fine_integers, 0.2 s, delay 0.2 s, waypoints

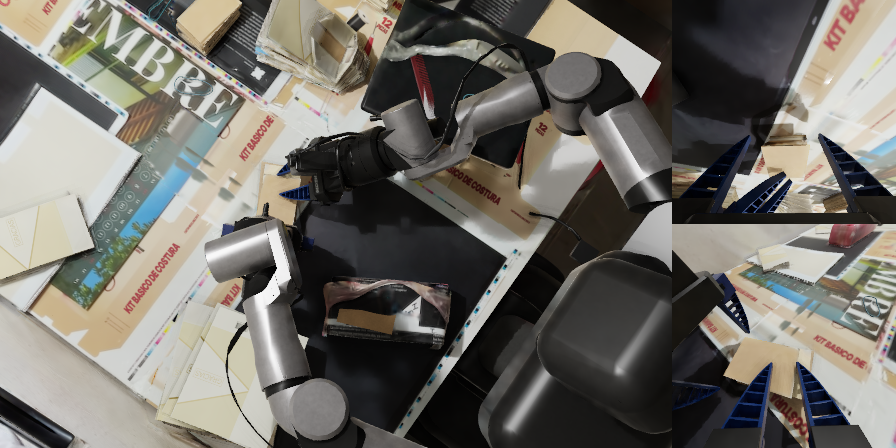R 539 -9 49, 56 57 -60, 67 -74 -7, 34. L 506 80 40, 7 -15 -99, 90 43 0, 100. Camera 354 109 1352, 5 -8 -100, -82 -57 1
53912,-907,4855,-23637,-8561,-11351,3412,50605,8048,4043,16004,25296,-1345,9969

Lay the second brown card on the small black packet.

53456,34,4645,-23559,-8726,-11439,3426,50608,8051,4030,15902,25372,-1433,9980
